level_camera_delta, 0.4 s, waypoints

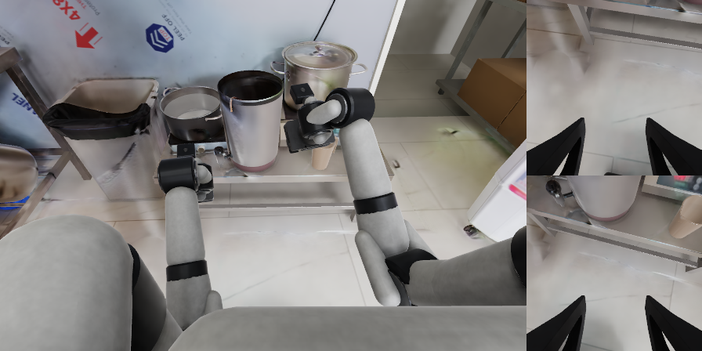R 90 407 520, -17 77 61, 96 -1 29, 49. L -180 531 454, -13 83 54, 98 2 20, 49. Base. Camera 766, 0 71 70, 100 0 0

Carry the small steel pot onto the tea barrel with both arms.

R486462499497499500501 L502470497499499499501 B500500500
